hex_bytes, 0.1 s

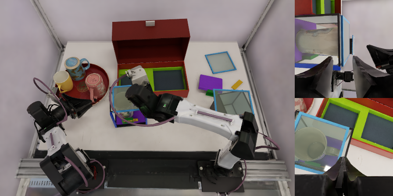R -33 727 433, -25 49 83, 92 -14 37, 0. L -271 794 420, 67 14 73, 19 -98 2, 36. Camera 981, -1 87 49, 100 1 0

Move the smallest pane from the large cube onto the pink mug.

8158128997CA7FB875FFF7ED7D080B7EB80679997D
